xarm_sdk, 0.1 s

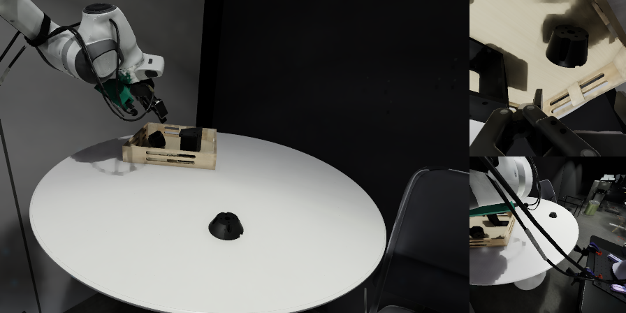R 763 251 124, 59 14 -79, 9 97 23, 76. Camera 194 -374 319, 82 44 -36, 51 -85 12
arm.set_servo_cartesian([762.9, 250.9, 123.6, 163.6, 34.2, 165.3])
arm.set_gripper_position(734)

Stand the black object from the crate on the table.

arm.set_servo_cartesian([766.3, 261.2, 121.6, 162.3, 35.1, 160.2])
arm.set_gripper_position(741)
